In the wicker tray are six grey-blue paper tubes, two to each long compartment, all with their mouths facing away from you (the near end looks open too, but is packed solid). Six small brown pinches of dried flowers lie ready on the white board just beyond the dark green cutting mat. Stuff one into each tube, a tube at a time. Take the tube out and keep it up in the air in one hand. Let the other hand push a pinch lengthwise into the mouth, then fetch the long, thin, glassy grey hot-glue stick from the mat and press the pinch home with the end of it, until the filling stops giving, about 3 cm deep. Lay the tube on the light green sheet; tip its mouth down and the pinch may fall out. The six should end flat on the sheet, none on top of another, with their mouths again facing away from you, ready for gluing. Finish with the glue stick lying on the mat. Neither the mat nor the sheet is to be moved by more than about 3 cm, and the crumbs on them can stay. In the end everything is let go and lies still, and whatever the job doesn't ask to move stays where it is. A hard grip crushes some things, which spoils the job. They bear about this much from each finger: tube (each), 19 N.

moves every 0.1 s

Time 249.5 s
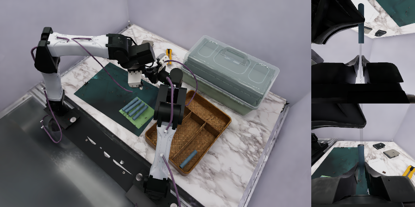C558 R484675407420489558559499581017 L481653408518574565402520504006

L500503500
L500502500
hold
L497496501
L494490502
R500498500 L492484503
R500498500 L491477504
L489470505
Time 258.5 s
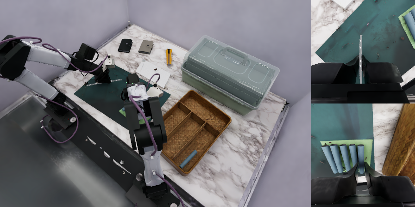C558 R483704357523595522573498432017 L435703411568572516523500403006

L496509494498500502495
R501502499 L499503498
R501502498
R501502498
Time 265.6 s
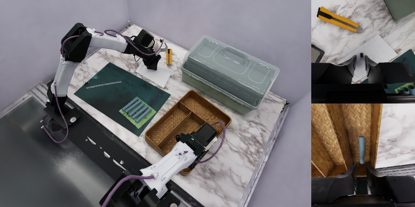C558 R532698300522596519569498428025 L500700437565573523533499406026

R507519503500500495500 L499512499
R505517502500500496500 L498513498
R504514501500500497500 L497513498
R503512501 L496513497
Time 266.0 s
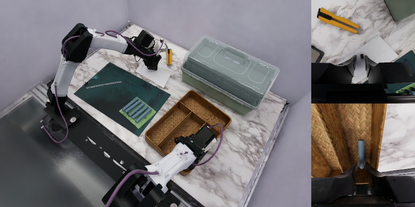C558 R533703300524595520569498427025 L500701437565572523534500406026

R504510502 L495513497
R505509503 L494514496
R506508503 L493515496
R505506502 L493515496
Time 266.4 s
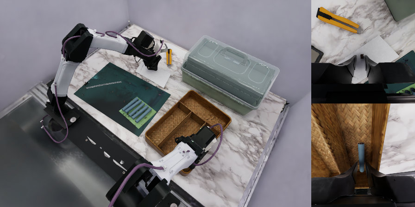C558 R534705301524595520569498427025 L500702437565572523534500406026

R503504501 L494513496
R502503500 L495512496
R501502499 L495512496
R500502498 L494512496
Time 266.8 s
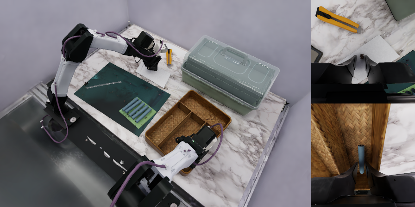C558 R535705302525595521569498427025 L500703437565572523534500406026

R499502497 L495510496
R499502497 L497506498
R499502497
hold
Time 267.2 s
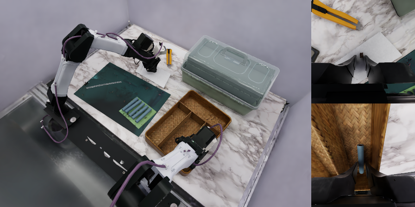C558 R535706301525595520568497427025 L499705436564573523534499406026

hold
hold
hold
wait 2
R500499501500500500494 L500500500500500500494
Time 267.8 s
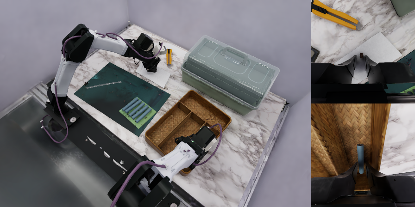C558 R535706301525595519569496427025 L499705436565573523534499406026

R500499501500500500494 L500500500500500500494
R500499501500500500488 L500500500500500500488
R501499500500501500489 L500500500500499500489
R501499500500501500490 L500500500500500500490
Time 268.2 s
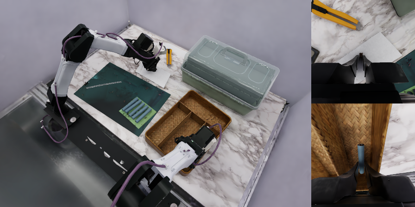C558 R535706301525595519569496428017 L499705436565573523534499406011

R501499500500501500491 L500500500500500500493
R500499500500501500494 L500500500500500500494
R500499500500501500494 L500500500500500500495
R500499500500500500504
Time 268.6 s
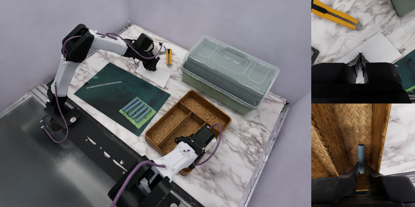C558 R535706301526595519569496428017 L499705436564573523534499406004

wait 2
R500492501 L500492500500500500504
R500484501 L500485500
R500467501 L500475500504504504500
R502452502 L499466500508509508500
R502442502503498500500 L497458499511514512500
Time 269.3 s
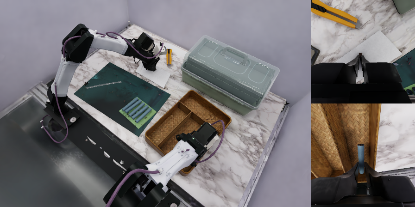C558 R536697302527594521569496428017 L498704436561576522532502405004

R498442499504496501500 L497451499515517513500
R493447498507491504500 L492451498516519513500
R490451500510485505500 L486452497516519514500
R489467501509486506500 L487457498513515510500
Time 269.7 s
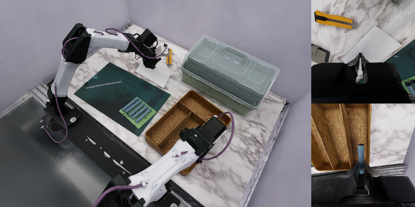C558 R537681303528591529572499431017 L496698434554582521515515402004

R487473514512482506500 L485452498514515509500
R485477525515480505500 L484449498515516509500
R485480539518478505500 L482447496516518510500
R488481550520478503500 L482446495517518510500
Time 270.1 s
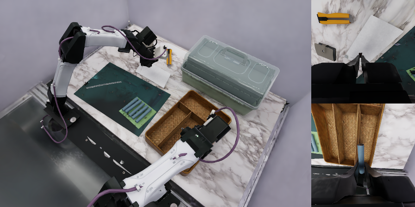C558 R534676307519589542581509442017 L491693433547586522500525403004

R490486546517482502500 L486451497514515507500
R492488551519482501500 L485453497514515507500
R495487554520483500500 L483456496513515508500
R497487550519485500500 L484459497512514507500
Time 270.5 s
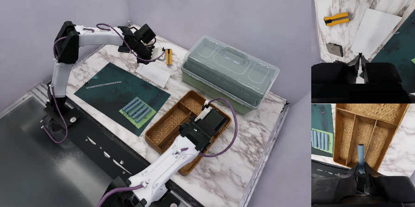C558 R531675319510583554589517457017 L488687431542587525485534407004

R495488553520484501500 L482459495513514508500
R494487555521484501500 L481459494513515509500
R494487551520485501500 L481463494512513509500
R492488553520484502500 L478465493511514510500
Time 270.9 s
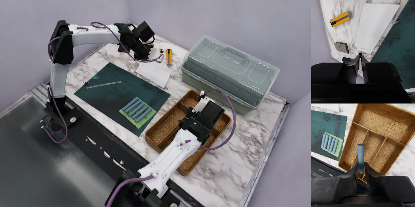C558 R530674331502576565593522471017 L485680430539587528472541413004

R492488555521484502500 L476467492512515511500
R492488550519485502500 L476470493510513510500
R491487552521484502500 L475469492511514511500
R490485553522483502500 L475468492512514511500
